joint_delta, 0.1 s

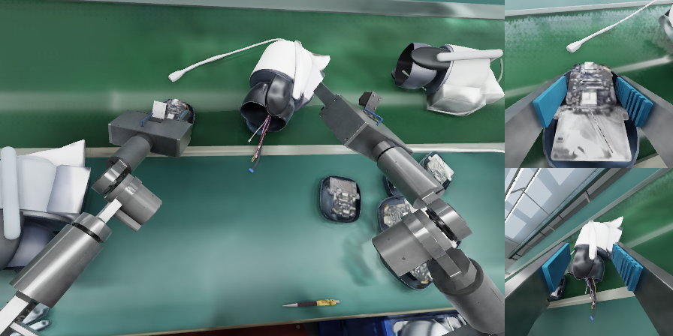R joints 147 -90 45 76 2 -63 -104, 652 -182 215, 89 19 -41, -8 -84 -54, 50. L joints -135 -107 122 -30 19 26 -38, 732 149 38, 79 -21 -57, -25 -97 0, 58. Camera 328 33 651, 38 -11 -92, -6 -99 10

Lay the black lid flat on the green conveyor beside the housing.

R500500500500500500500501 L500500500500500500500512
